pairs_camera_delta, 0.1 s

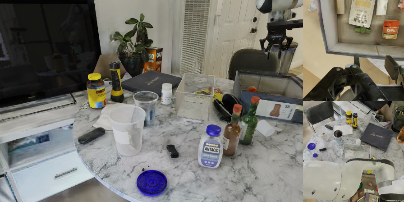R 615 -223 992, 14 89 43, -95 -1 32, 46. Camera 458, 0 -89 -45

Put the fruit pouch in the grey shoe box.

position x=+3 y=+3 z=-17 rotation rx=-1.9 ry=+0.8 rz=-1.4 grip=-1
